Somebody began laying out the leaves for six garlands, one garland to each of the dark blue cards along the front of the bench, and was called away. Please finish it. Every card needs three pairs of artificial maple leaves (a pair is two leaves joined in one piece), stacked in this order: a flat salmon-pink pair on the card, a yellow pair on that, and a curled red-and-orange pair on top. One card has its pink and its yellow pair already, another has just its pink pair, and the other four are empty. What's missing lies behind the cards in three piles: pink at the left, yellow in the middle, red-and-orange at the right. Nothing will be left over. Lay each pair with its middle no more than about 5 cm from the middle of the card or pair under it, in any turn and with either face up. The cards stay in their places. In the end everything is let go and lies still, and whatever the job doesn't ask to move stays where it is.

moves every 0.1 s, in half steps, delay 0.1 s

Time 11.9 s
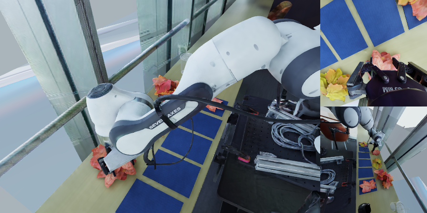C543 R469662338505599491420498440073e575548345

R509402495
R533400471
R555404447
R561434445
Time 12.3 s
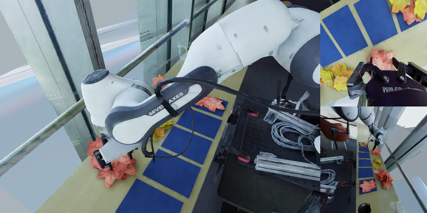C543 R469651337504599490420498440073e577541344

R553458452
R539478466
R526490478503506503490
R517494483503506503490
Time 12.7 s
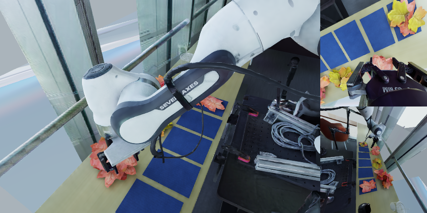C543 R476644330507599490421499438073e580530342

R511494485503506503490
R505492488501506504490
R499492490501504504490
R496492493501504504490
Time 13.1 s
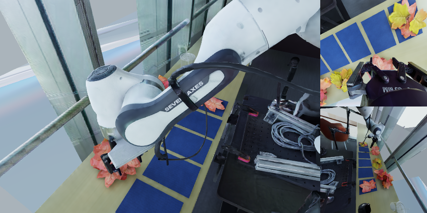C543 R478644329507599490421500439073e581527341

R495492491501504504490
R492492491501504504490
R495494491
R496494493
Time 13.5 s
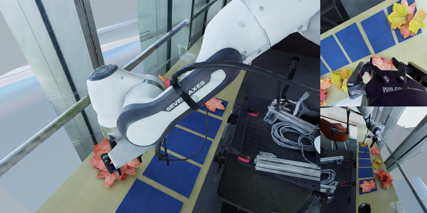C543 R478644329506599490421499439073e581526341

R499498496
hold
hold
R500502506
